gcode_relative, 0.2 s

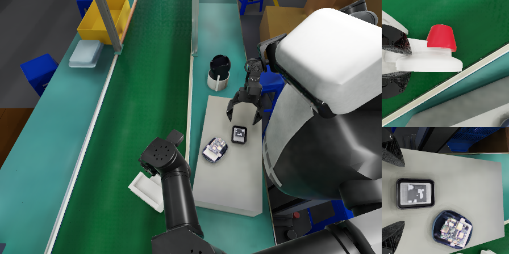R 103 -224 180, 7 51 -86, 99 -16 -1, 92. L 428 -7 104, -4 -6 -100, -85 53 0, 28. Camera 311 245 922, 2 -52 -85, -100 -3 0

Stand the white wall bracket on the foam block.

T1 G91 G1 X2.9 Y-28.8 Z9.8 A0.5 B1.9 C-4.6 S92.4
T2 G91 G1 X6.6 Y10.6 Z12.1 A-4.4 B2.6 C0.4 S0.0
